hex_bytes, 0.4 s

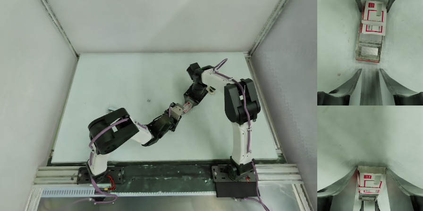R 173 853 483, 1 100 7, 76 4 -65, 42. L 85 848 388, 57 41 71, 78 2 -63, 25. Camera 867, -1 88 48, 100 1 0

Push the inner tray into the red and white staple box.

8008008008008008008A68067FD80280B7FA801BA7
